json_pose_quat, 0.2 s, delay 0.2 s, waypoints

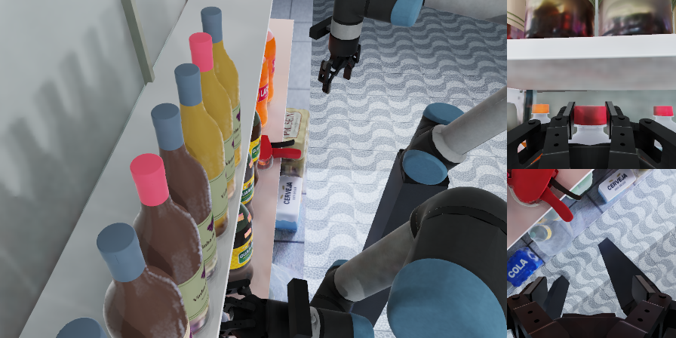R 322 -348 308, -1 -1 -100, -64 -77 2, 85. L 563 360 357, 93 10 35, 11 -99 -1, 30. Camera 447 626 982, 8 -68 -73, -99 -11 0
{"right": {"position": [0.322, -0.348, 0.308], "rotation": [0.009, 0.940, -0.341, -0.004], "gripper": 0.085}, "left": {"position": [0.563, 0.360, 0.357], "rotation": [0.047, -0.569, -0.027, -0.821], "gripper": 0.030}}

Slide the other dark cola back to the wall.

{"left": {"position": [0.562, 0.361, 0.362], "rotation": [0.045, -0.565, -0.028, -0.824], "gripper": 0.000}}
